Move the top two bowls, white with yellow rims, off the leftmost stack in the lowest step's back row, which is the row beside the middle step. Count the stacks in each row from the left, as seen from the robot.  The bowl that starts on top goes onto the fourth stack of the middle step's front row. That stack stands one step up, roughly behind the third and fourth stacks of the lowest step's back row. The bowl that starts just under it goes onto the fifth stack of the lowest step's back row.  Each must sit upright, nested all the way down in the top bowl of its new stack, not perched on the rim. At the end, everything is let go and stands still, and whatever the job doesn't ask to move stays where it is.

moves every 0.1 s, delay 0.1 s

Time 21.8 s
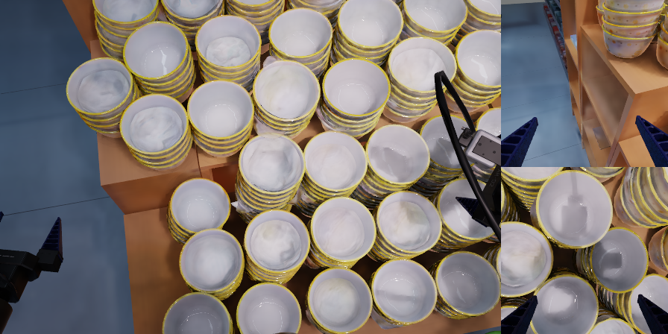C567 R591680327477587544548471583102e618631235 L402697313510530595599498490103e398701187

hold
hold
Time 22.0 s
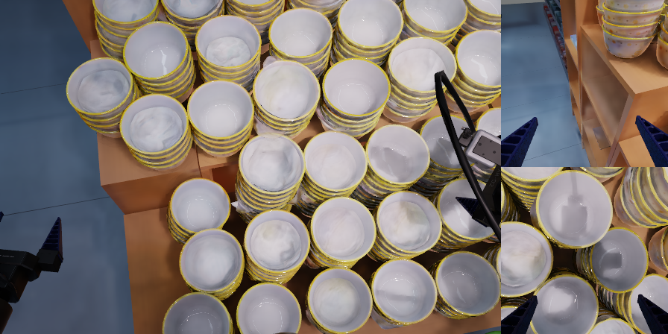C567 R591680327477587544548471583102e618631235 L402697313510530595599498490103e398701187

hold
hold
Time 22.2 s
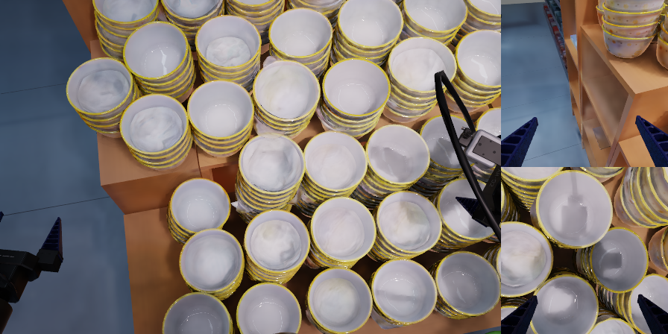C567 R591680327477587544548471583102e618631235 L402697313510530595599498490103e398701187

done
